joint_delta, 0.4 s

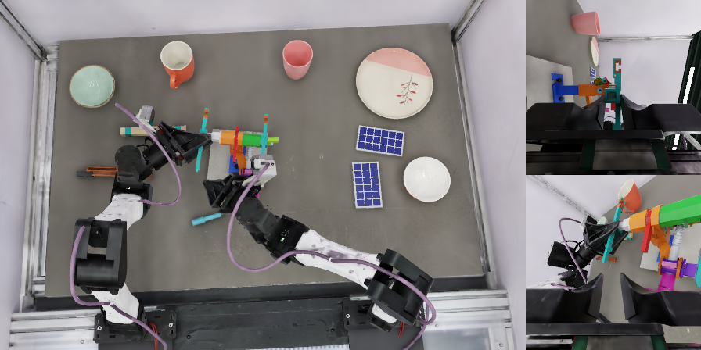R joints 58 94 59 16 27 55, 307 86 198, 82 48 -30, 15 -70 -70, 33. L joints -7 107 48 58 48 -87, 419 107 181, 58 -81 -4, 1 -4 100, 29. Camera -14 -11 1441, 26 -1 -97, -5 -100 0

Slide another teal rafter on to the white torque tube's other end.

R500500500500500500501 L500500500500493500518
